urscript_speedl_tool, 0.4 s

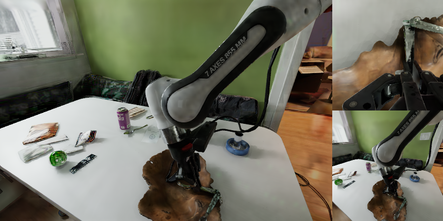R 82 413 304, 34 89 -31, -51 -10 -86, 10. Camera 459, -2 43 90, 100 4 0

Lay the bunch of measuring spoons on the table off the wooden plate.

speedl(in_tool([0.156, -0.138, -0.121, 0.45, 0.05, -0.70]), a=5)
rq_move(254)
